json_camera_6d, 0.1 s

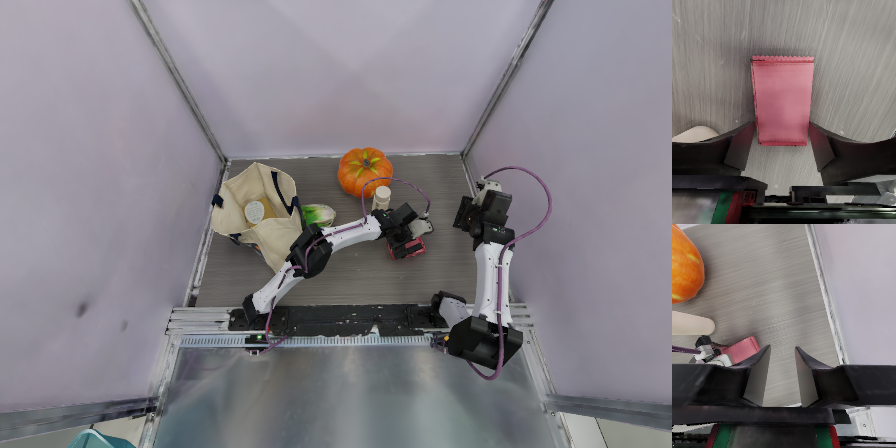R 422 -14 862, 20 -32 93, 97 21 -14, 39. L 243 81 1005, 56 31 77, 22 84 -50, 87. Camera 951, -3 -50 -87
{"right": {"position": [0.422, -0.014, 0.862], "rotation": [0.151, -0.925, -0.350, 0.967, 0.211, -0.141], "gripper": 0.039}, "left": {"position": [0.243, 0.081, 1.005], "rotation": [0.801, -0.448, -0.396, 0.223, 0.838, -0.498], "gripper": 0.087}}

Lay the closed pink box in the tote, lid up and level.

{"right": {"position": [0.422, -0.014, 0.862], "rotation": [0.149, -0.924, -0.351, 0.968, 0.210, -0.141], "gripper": 0.040}, "left": {"position": [0.241, 0.092, 1.020], "rotation": [0.806, -0.441, -0.395, 0.214, 0.839, -0.500], "gripper": 0.088}}
